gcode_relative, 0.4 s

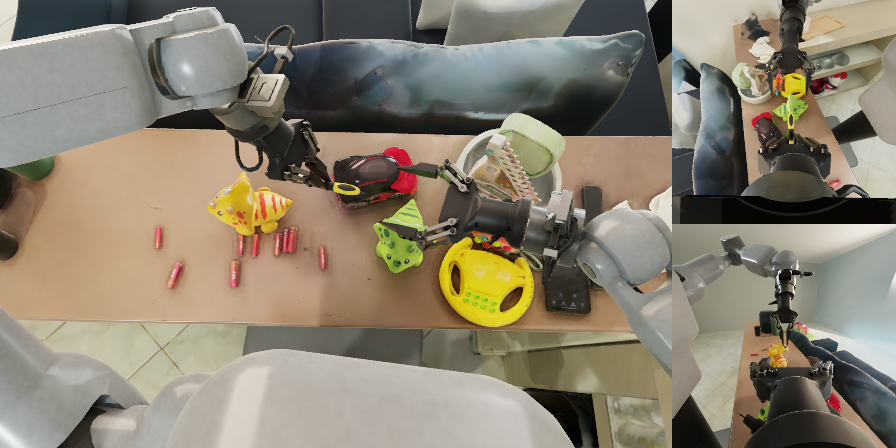R 361 -70 223, 21 92 -32, 98 -22 1, 89. L 375 31 202, -9 -49 -86, -98 19 0, 12. Camera 115 -18 892, 28 3 -96, 13 -99 0

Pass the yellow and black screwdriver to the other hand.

T1 G91 G1 X-1.9 Y5.3 Z0.1 A0.0 B0.2 C0.3 S89.4
T2 G91 G1 X0.0 Y0.0 Z0.0 A0.0 B0.0 C0.0 S0.0
